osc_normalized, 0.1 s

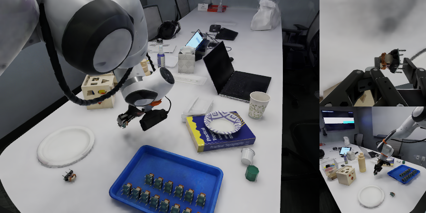R 627 60 66, 4 62 -78, -94 28 18, 40. Camera 20 -385 641, 76 34 -56, 38 -92 -4

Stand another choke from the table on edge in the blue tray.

[0.002, 0.001, 0.001, 0.000, 0.000, 0.000, 1.00]
